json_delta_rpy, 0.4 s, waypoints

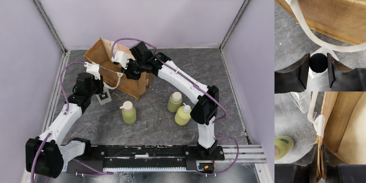R 342 80 247, 25 68 -69, 97 -23 13, 8. L 336 241 181, 85 -15 -51, -18 -98 -1, 34. Camera -171 18 979, 50 2 -87, 0 -100 -2

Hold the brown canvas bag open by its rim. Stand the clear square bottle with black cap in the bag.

{"right": {"position": {"x": -4.9, "y": 2.9, "z": -3.0}, "rotation": {"roll": 0.0, "pitch": 0.7, "yaw": 0.2}, "grip": 0.00}, "left": {"position": {"x": -8.2, "y": 10.0, "z": 38.4}, "rotation": {"roll": -0.1, "pitch": -0.2, "yaw": 0.4}, "grip": 0.00}}
